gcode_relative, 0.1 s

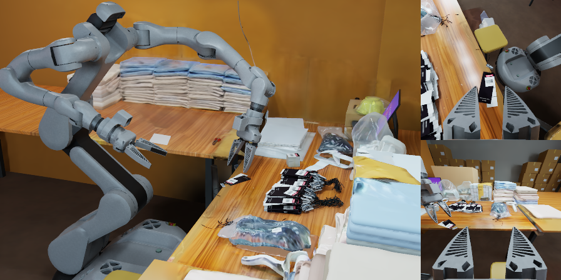R 326 -266 184, 91 -1 -41, 0 -100 3, 119. L 535 51 59, -21 -29 -93, -90 42 7, 75. Camera 1060 -1733 850, -32 88 -34, 94 34 0

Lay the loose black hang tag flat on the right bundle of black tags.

T2 G91 G1 X0.8 Y-1.6 Z-1.4 A-0.1 B-0.6 C-0.2 S74.7
